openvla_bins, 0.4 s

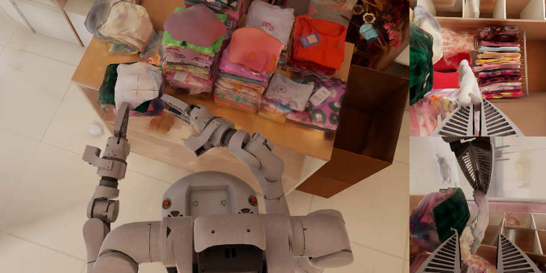R -113 -103 1128, -75 -44 50, -26 -51 -82, 58. L -261 -97 1158, 15 -95 27, -1 -28 -96, 9. Camera 1365, 0 -34 -94

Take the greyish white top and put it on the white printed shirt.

124 127 135 136 118 134 125 128 128 128 128 128 128 0
